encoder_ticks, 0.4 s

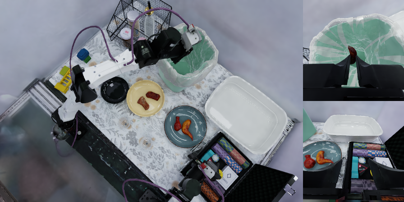R joints 1 81 4 69 5 -5, 327 -319 89, 98 -8 -16, -7 -99 11, 91. L joints -23 133 134 -31 0 6, 588 59 232, 80 -33 -49, -43 -90 -10, 17. Camera 188 -95 963, 18 16 -97, 66 -75 0
2057,2974,2090,2830,2105,1996,91,1782,3560,3574,1694,2043,2114,17

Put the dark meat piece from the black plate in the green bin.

2057,2974,2090,2830,2105,1996,91,1783,3551,3563,1697,2043,2114,42
